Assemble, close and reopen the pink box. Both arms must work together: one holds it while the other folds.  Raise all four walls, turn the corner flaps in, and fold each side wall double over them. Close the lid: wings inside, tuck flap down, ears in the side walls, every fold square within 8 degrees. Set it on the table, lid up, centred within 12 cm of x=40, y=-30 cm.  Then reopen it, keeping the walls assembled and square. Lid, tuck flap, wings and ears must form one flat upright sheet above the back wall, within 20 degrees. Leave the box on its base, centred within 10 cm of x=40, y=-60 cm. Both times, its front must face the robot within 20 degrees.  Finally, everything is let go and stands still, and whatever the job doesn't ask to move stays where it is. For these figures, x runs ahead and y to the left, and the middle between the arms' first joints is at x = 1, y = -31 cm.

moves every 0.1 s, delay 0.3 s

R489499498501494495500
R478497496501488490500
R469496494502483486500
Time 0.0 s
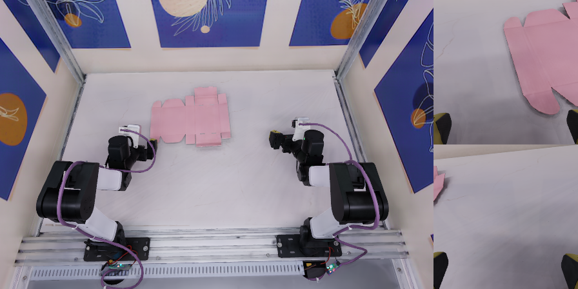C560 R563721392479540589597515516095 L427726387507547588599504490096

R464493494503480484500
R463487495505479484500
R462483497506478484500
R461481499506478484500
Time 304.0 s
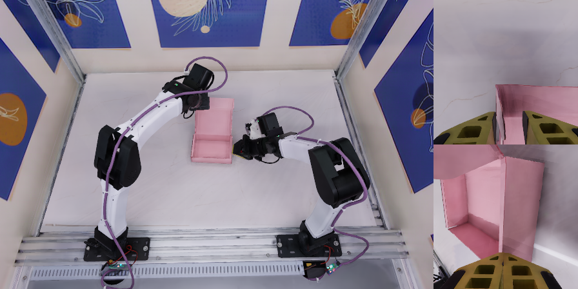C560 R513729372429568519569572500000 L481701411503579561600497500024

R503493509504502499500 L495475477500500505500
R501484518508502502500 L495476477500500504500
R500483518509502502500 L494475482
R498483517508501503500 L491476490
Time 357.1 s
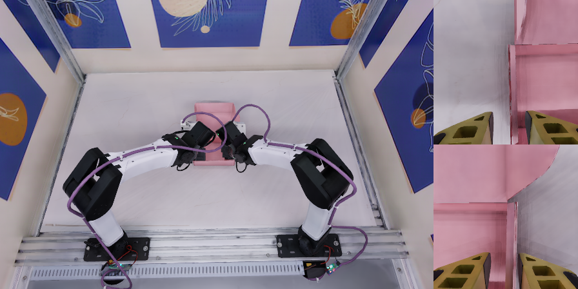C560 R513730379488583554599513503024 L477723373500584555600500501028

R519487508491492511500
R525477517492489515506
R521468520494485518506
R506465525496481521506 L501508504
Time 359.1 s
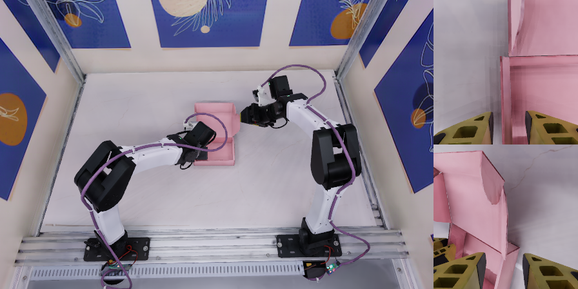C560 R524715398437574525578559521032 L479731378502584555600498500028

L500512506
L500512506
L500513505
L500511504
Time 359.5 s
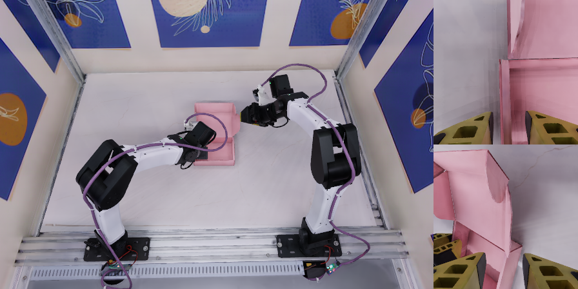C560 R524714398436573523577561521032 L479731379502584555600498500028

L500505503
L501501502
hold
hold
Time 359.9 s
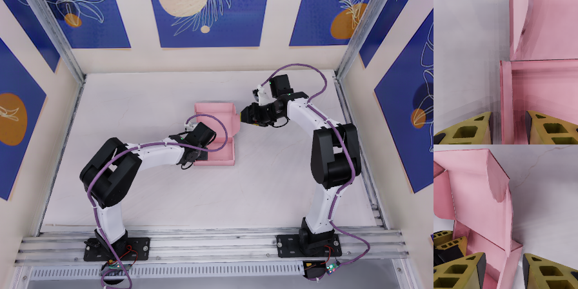C560 R524714398436573523576561522032 L479734380501584554600499500028

hold
hold
R498498502506504496500 L499501499500500500495
R496496503511508492500 L499500498500499500495
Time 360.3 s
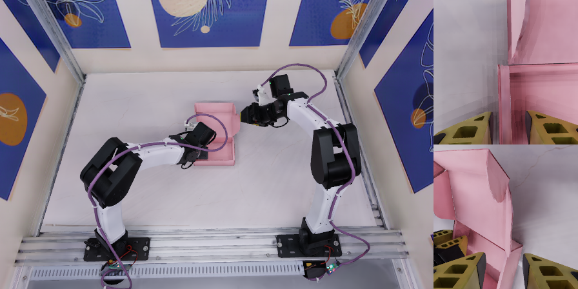C560 R524714398436573523576561522032 L479734380502584555600498500028

R496495504516511488500 L498500498500499500492
R495489504520513486500 L498501497500499500492
R496484509524515486495 L497501497500498500492
R500483513525517485495 L497500496500498500492
R502484514525518485494 L498499497500498500493
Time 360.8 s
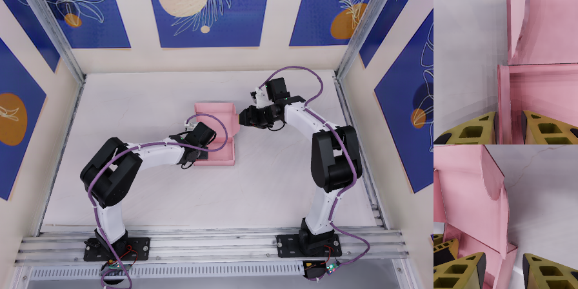C560 R523716397442576529582553522032 L479734380502584555600498500020

R503483515525519486500 L498499497500498500495
R503484516525519487500 L498499497500498500495
R503484517525518488500 L498499498500498499495
R503483518525518489500 L498499498500498500495
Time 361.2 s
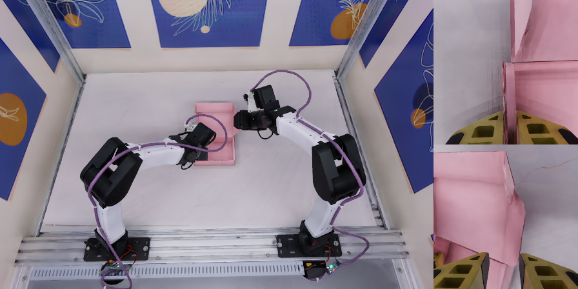C560 R519715397457577548590536523026 L479735380501584555600499500008

R503483518524518490500 L498499498500499500495
R505484515519515493500 L498499498500499500495
R506488514518515494500 L498499498500500500506
R506494513517515492500 L498499498
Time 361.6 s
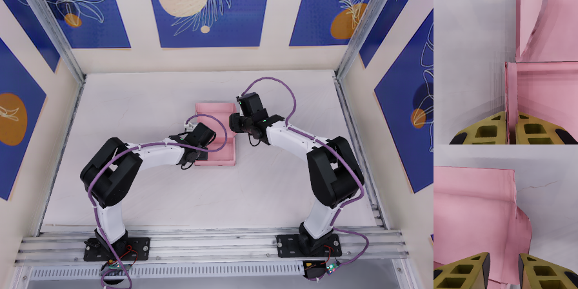C560 R517714399473572564596519519025 L479735380501584555600498501006

R504498510515513493500 L498499498
R502500508515513492500 L498499498
R503499508516514492500 L499499498
R504497508515512493500
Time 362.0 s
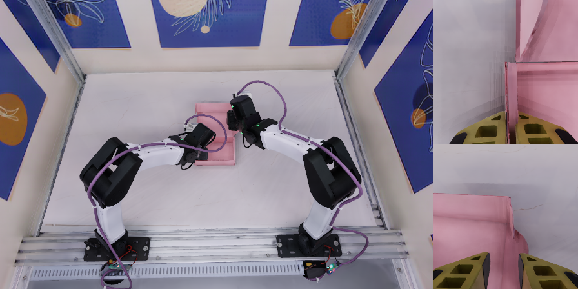C560 R516711402484563576599509513025 L479735380502584555600497501006

R506497505512510495500
R509496503509508497500
R509497502507507498500
R507499500505505498500
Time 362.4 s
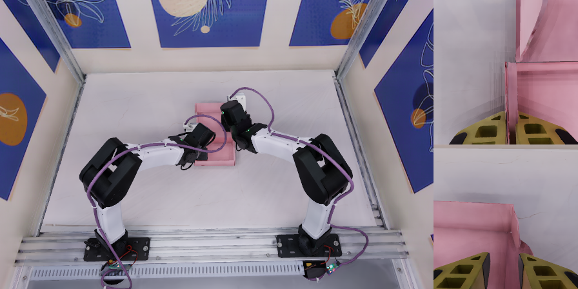C560 R514711404493556582600502507025 L479735380502584555600497501006

R506501499505504498500
R504500499504503499500
R502499500503502500500
R500496501
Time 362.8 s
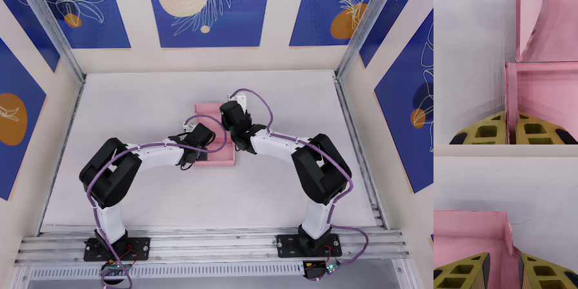C560 R516711405497553585600500504025 L479735379501584555600498501006

R500498501
hold
hold
R500502499
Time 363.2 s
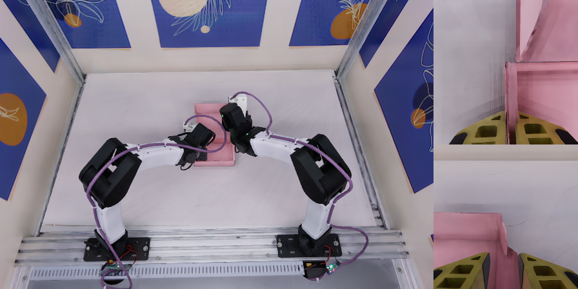C560 R516710405499550587600499501025 L478735379501584554600498501006

R500502499
R500502499
hold
R499505506
R499509512
R499510515
R497505517
R497496519503499502500
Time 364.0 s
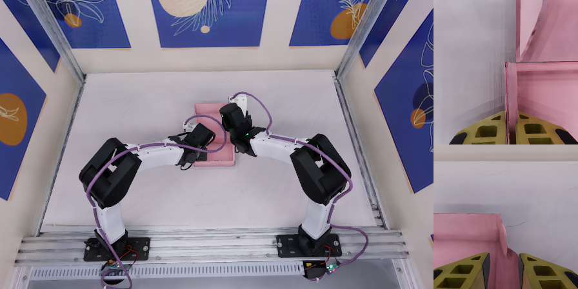C560 R516711405500550586600499501025 L478735379501584554600498501006

R495491521504499504500
R494489520504498504500
R494490520504498504500
R495489517504498504500
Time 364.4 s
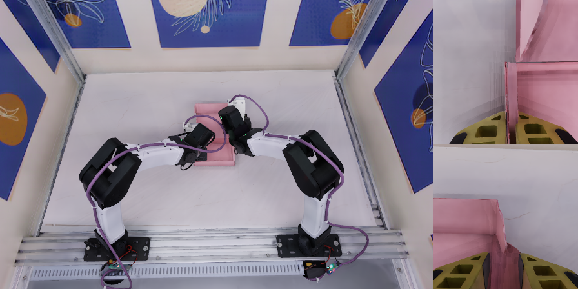C560 R517718407502553585600496501025 L478735379501584554600498501006

R495489514503498503500
R495487512503498503500
R493487511503499503495
R492487511503499503495
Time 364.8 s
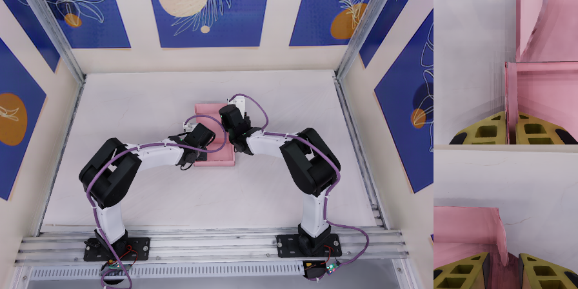C560 R517719409501552586600497501025 L478735379501584554600498501006

R491488511503499503492
R491488510502499503492
R493488510502499503492
R494488510502499503494
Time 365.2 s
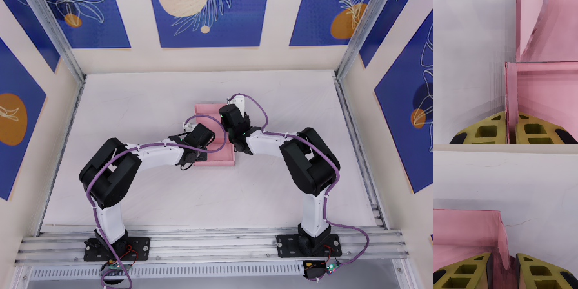C560 R516718410501551586600497501019 L478735379501584554600498501006

R495490508502499503495
R495490508502499503500
R495491508502499503500
R495492507501499503500
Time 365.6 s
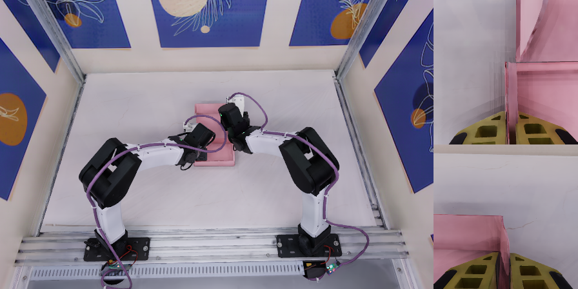C560 R516718410500551586600497501008 L478735379501584554600498501006

R496495504
R498498502
hold
hold
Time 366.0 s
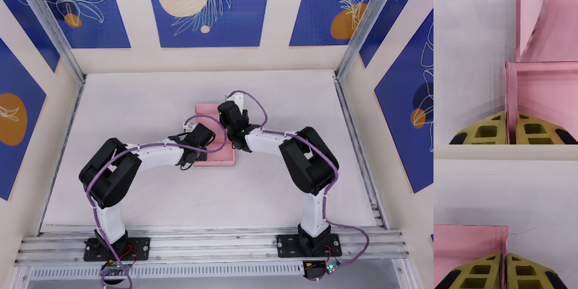C560 R514716412499549587600499502005 L478735379501584554600498501006

R501501500
hold
R502501500
R502501500
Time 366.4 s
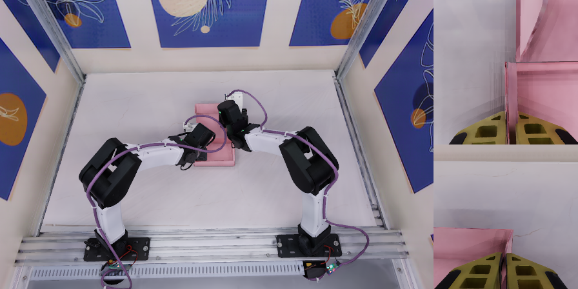C560 R513715412498549587600500503005 L478735379501584554600498501006

R502502499
R501501499
hold
hold
R501501499500500499495
R501501499500500499495
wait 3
R500495498493500499507
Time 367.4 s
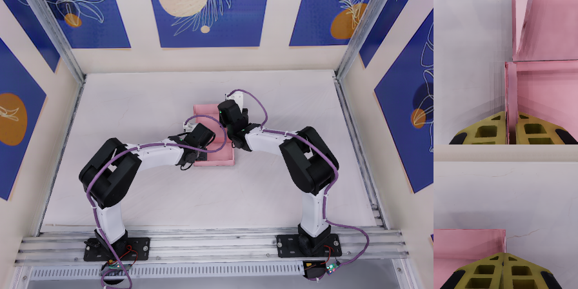C560 R514715412498550587600500503000 L478735379501584554600498501006

R500489498486500499500
R500484496479500500500
R502484493476500500500
R503487490474500501500
R504493488473501501500 L500502499
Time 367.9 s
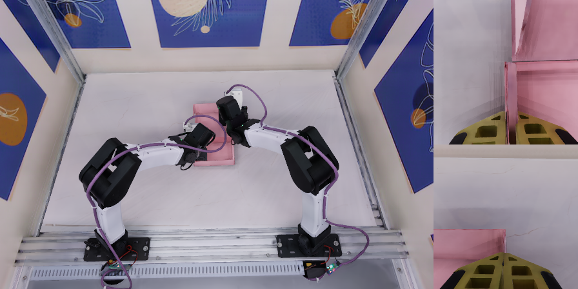C560 R513713413499555583600499503000 L478735379501584555600498502006

R504497486472501500500 L500503498
R504497483472501500500 L500503498
R504500484479501500500 L500503498
R504504484486501500500 L500503498
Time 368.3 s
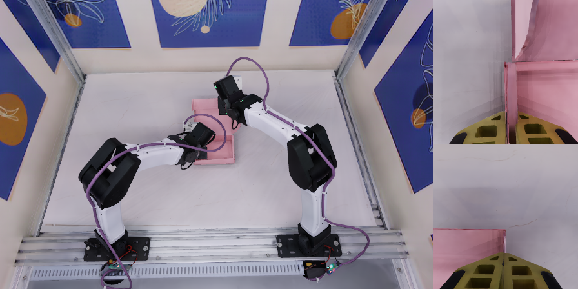C560 R513706413498573569600499503000 L478734380501583555600498502006

R504507486492501500500 L500503498
R503509489494500500500 L499503498
R502507491495500500500 L498502499
R502507492495500500500 L499502500
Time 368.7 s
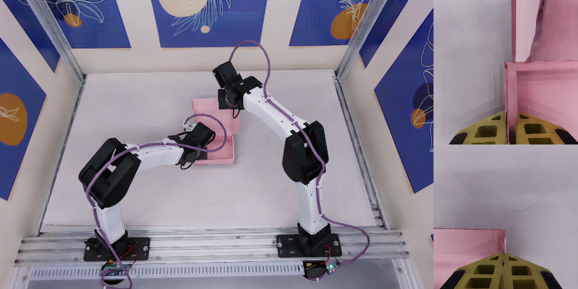C560 R513703411499583556600500502000 L479734380502584555600497501006

R502507492496500499500 L499502500
R501505493497499499500
R500504495
R501504496
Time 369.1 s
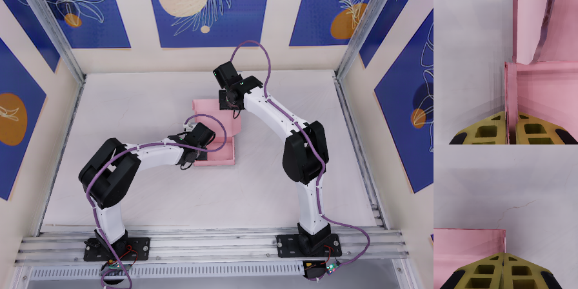C560 R514704411499584555600500501000 L479734379502584554600498500006

R501503497
R501503497
R501502498
L500499502
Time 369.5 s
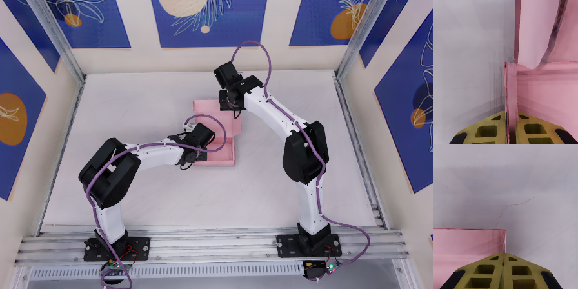C560 R514705410499585553600500501000 L478735379501584554600498500006

L500499502
L500499502
L501499502
R499499499500500500524
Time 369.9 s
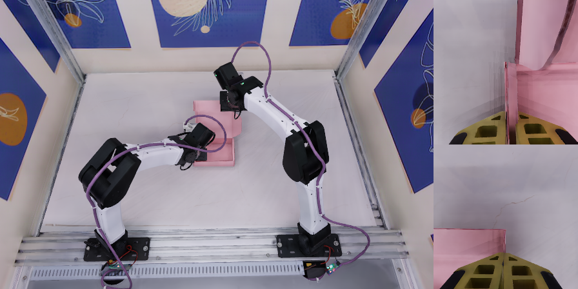C560 R515705410500585553600500501000 L478735379501584554600498500006

R499499499500500500524 L501499502
R499497501501500500514
R498494505
R498494505 L498501500
R498494505 L498501499
R498494505
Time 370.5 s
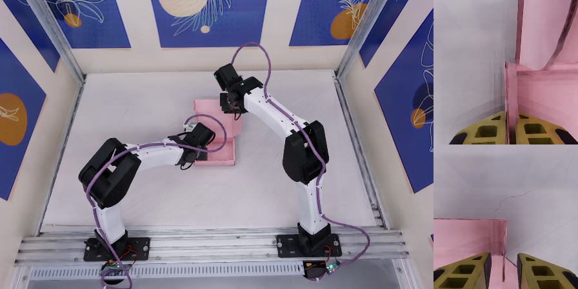C560 R515707408500587550600499501023 L479734379502584555600497500006

R498495505
R499478494
R499461484
R500462484
R504465489503501501500
R508476495503503501500
R509487498501504500500
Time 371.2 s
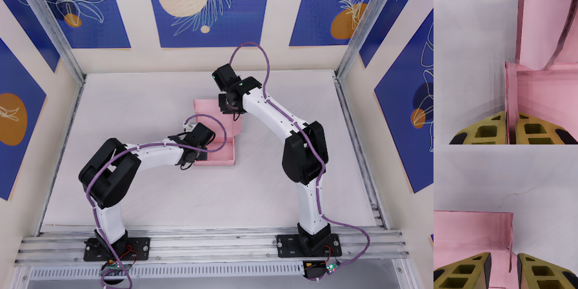C560 R513704406499587550600499504023 L479734379502584555600497501006

R509490499501504500500
R508489500501504500500
R507490501502503500500
R505490501502502501500
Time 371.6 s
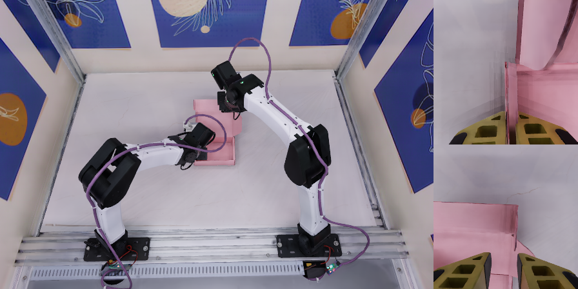C560 R512700404498586551600500505023 L479734379502584555600497501006

R503494500
R502497500
hold
R501502500
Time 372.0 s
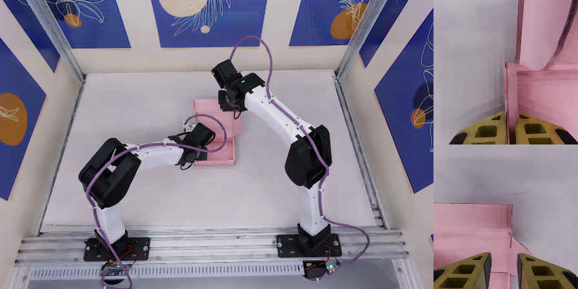C560 R513697404499586552600500503023 L479734379502584555600497501006

R501503500
R501503500
R501503500
R501502500
R500502500
R500502500
R500502499
R500502500
R500502500
R500502500
R506505495499495504500
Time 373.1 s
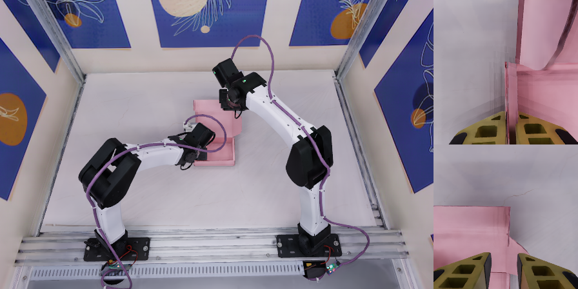C560 R514696404499585552600501502023 L478735379501584555600498501006

R513509491499490510500
R516508489499485515505
R510500495502481520505
R501495499504478523500
R497498497504476524500
R490504497504475524505
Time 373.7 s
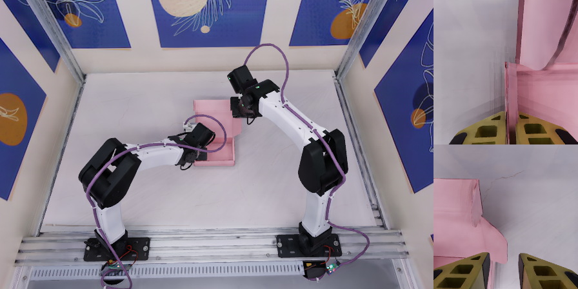C560 R524702398493588546600505505026 L478735379501584555600498501006

R484508498504475524505
R479508500505475523506
R478505500505477521500
R479501501506479519500
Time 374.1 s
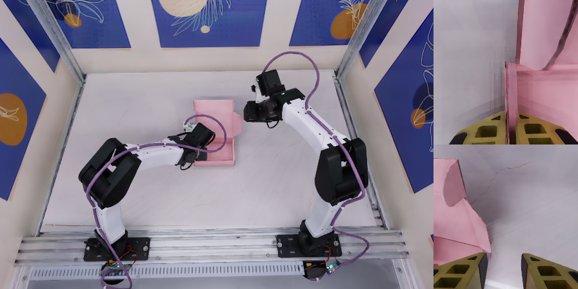C560 R530705396470586542595524518031 L478735379501584555600498501006

R480497502506484515500
R482499502505485513500
R484501501504487512500
R487505501503487512500
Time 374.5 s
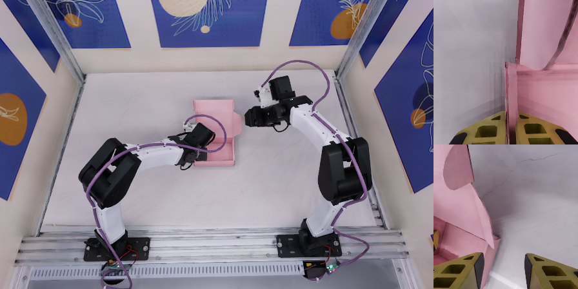C560 R529709394452580536587539531035 L478735379501584555600498501006

R489509500502487512500
R488511500502487512500
R488511500501489510500
R487510500501490508500
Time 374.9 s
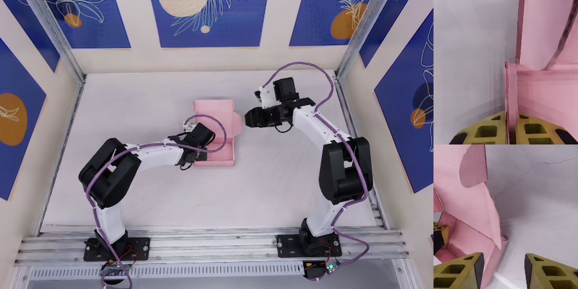C560 R528709394443575534581545538035 L478735379501584555600498501006

R487506501501492506500
R488505501501493505500
R490506501500494505500
R490506502500494505500
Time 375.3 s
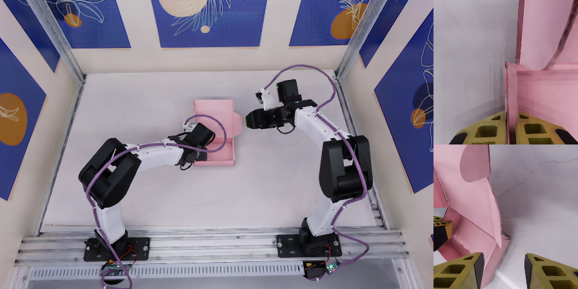C560 R528710393437571531577549542035 L478735379501584555600498501006

R491505502500495504500
R494501501501497503500
R496497501502498502500
R498496501
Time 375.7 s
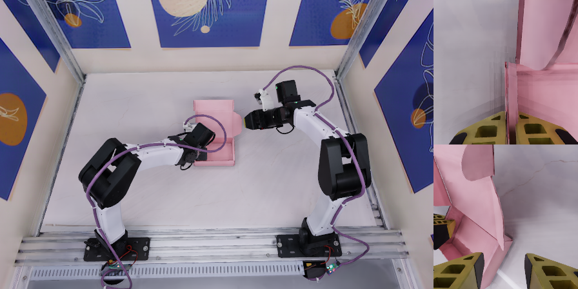C560 R527712393435570529574551544035 L478735379501584555600498501006

R499498500
hold
hold
hold
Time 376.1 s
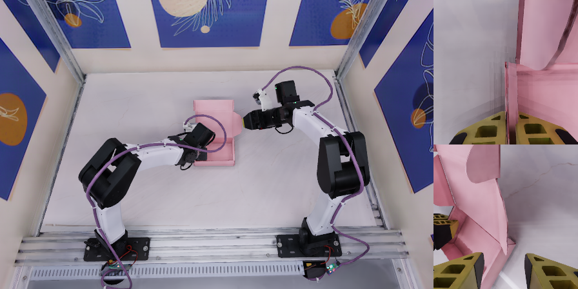C560 R525712394432568528571552547035 L478735379501584555600498501006

R495504502502498503500
R489509504503495505500
R485514505503495505500
R484519504501497503500
R487516502
R486512502
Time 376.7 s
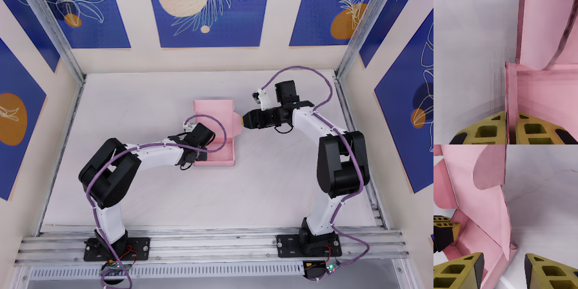C560 R524712395430565529569552550035 L478735379501584555600498501006

R488510502
R490512501
R490513501497501500500
R492512501497501500500
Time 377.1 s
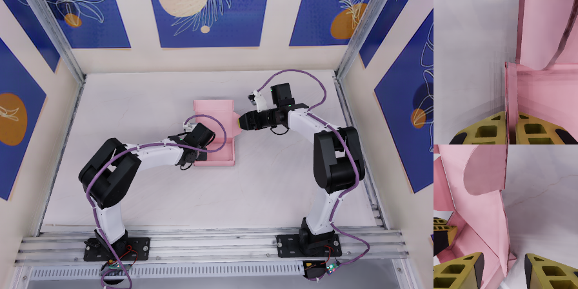C560 R521715396428563528567552553035 L478735379501584555600498501006

R494511500496501500500
R497508500497502500500
R497505499498502500495
R497503498498502500495
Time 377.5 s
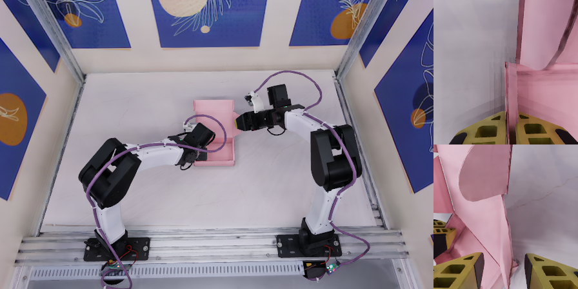C560 R519717397427563527566553554035 L478735379501584555600498501006

R496503497497502499494
R497502496497501499494
R499502496498501499494
R500503497498502499494
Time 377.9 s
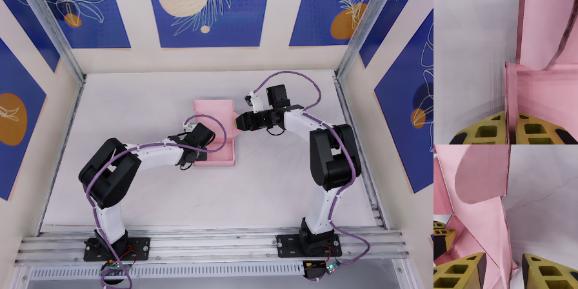C560 R518718397427563528566553553030 L478735379501584555600498501006

R500503497498502499494
R500503497498502499494
R500502498498501499494
R501501499499501499494
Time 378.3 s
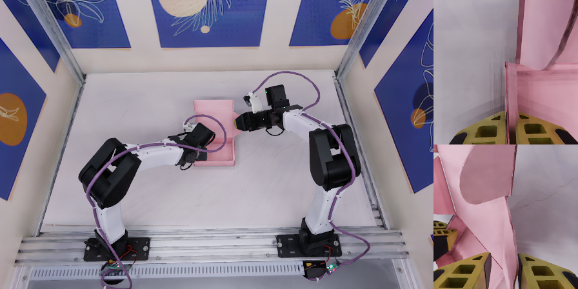C560 R517718397427563527566554553022 L478735379501584555600498501006

R501501499500501499494
R502501500500501499495
R501500500500501499495
R501498501
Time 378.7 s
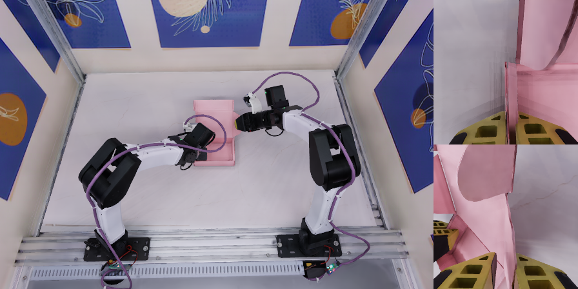C560 R517718396427563527566554552013 L478735379501584555600498501006

R500498500
R500498500
R500497500
R500497500
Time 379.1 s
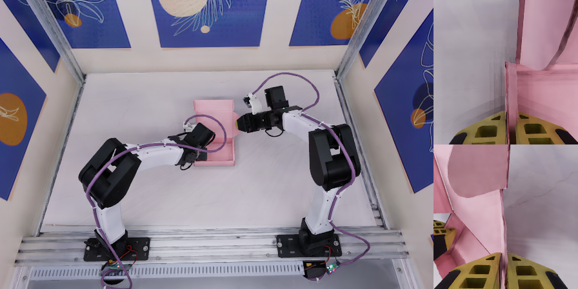C560 R517719396428564527567554551005 L478735379501584555600498501006

R500497500
R500497500500500500495
R500497500500500500495
R501498500
R501498500
R501498500
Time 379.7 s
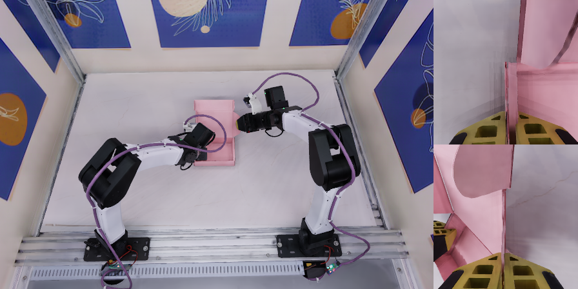C560 R517719396428564527567554550001 L478735379501584555600498501006

R500497500501505495507
R499497499502510490500
R499497498502514485500
R500500498501517483500
R501504499499520483500
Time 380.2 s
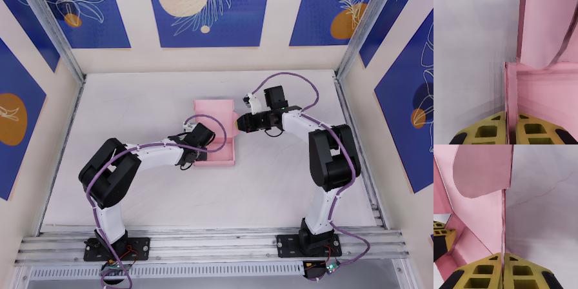C560 R517718396430565528569552550001 L478735379501584555600498501006

R502506499498521483500
R503506499498522483500
R503504500499522483500 L502499502
R503502501499522483500 L503499502
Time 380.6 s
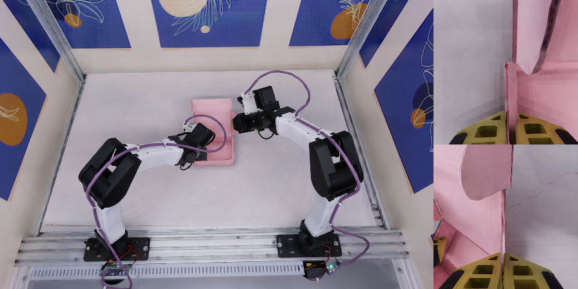C560 R515716395446574540582538543001 L478735379501584554600498501006

R502502501500521482500 L503499502
R502503501499522482500 L503499502
R502506503499523483500 L502499502
R502507503499523483500
